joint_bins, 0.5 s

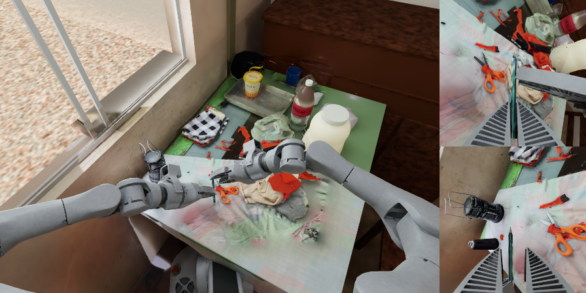R joints -34 -57 -60 -108 145 -34 -42, 531 6 182, 29 63 -72, 1 -76 -65, 37. L joints -11 72 123 -131 -142 6 23, 478 29 175, 38 -60 -71, 1 -76 65, 7. Camera -5 10 1025, 63 -2 -78, -6 -100 -2

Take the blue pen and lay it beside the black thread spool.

145 141 120 148 105 91 127 98 122 119 132 130 133 126 169 5
